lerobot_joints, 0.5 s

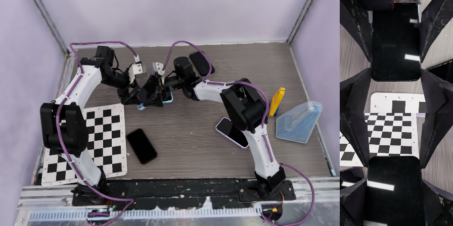R joints 36 129 87 27 -64 -13, 360 135 124, -17 98 -11, 98 17 -2, 75. L joints -8 100 84 -56 45 64, 355 160 148, 12 -73 -68, -98 -17 2, 71. Camera -202 12 948, 50 3 -86, -2 -100 -4
{"right_j1.pos": 35.5, "right_j2.pos": 128.8, "right_j3.pos": 86.6, "right_j4.pos": 26.5, "right_j5.pos": -63.5, "right_j6.pos": -13.2, "right_grip.pos": 83, "left_j1.pos": -7.7, "left_j2.pos": 100.2, "left_j3.pos": 83.9, "left_j4.pos": -55.9, "left_j5.pos": 44.7, "left_j6.pos": 64.4, "left_grip.pos": 80}

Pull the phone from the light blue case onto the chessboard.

{"right_j1.pos": 35.7, "right_j2.pos": 128.7, "right_j3.pos": 86.5, "right_j4.pos": 25.7, "right_j5.pos": -63.0, "right_j6.pos": -13.1, "right_grip.pos": 72, "left_j1.pos": -8.2, "left_j2.pos": 100.6, "left_j3.pos": 87.4, "left_j4.pos": -59.2, "left_j5.pos": 43.1, "left_j6.pos": 64.3, "left_grip.pos": 68}
